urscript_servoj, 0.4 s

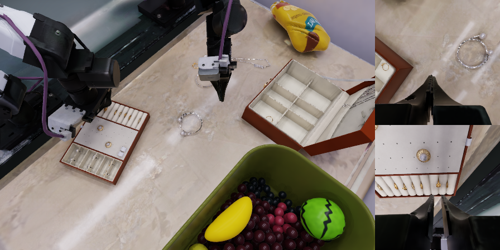R joints 41 80 42 -53 0 111, 142 -137 49, -1 -1 -100, -94 -34 1, 12. L joints -30 99 53 5 12 26, 375 75 73, 54 -53 -65, -80 -56 -20, 0. Camera 543 -255 622, -30 34 -89, 75 66 0
servoj([0.7165, 1.3924, 0.7397, -0.9243, 0.0085, 1.9372]) # right
rq_move(219) # right
servoj([-0.5168, 1.7307, 0.9275, 0.0886, 0.2010, 0.4527]) # left
rq_move(255) # left

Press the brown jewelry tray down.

rq_move(218) # right
servoj([-0.6051, 1.6452, 0.7574, 0.3293, 0.3934, 0.7029]) # left
